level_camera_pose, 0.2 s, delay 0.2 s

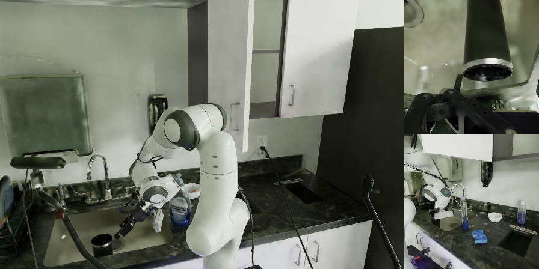R -358 762 1075, -73 67 -8, 2 -9 -100, 87. Camera 818, 0 29 96, 100 0 0
R411691519427567492502491400087

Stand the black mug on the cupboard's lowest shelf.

R409692521425566492504493400087
